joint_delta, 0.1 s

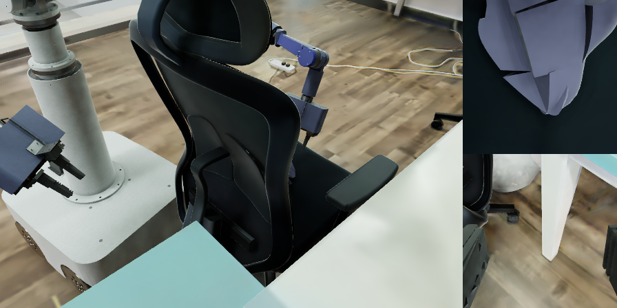R joints 9 26 3 -138 17 55 63, 374 -299 875, 63 34 -70, 48 -88 1, 41. L joints 10 78 -66 -54 -45 81 85, 492 390 600, -3 -36 -93, -100 6 0, 82. Camera 906 -510 1353, -46 62 -64, 80 60 0

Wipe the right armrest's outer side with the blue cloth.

R500500500500500500500501 L485506507543493488541501
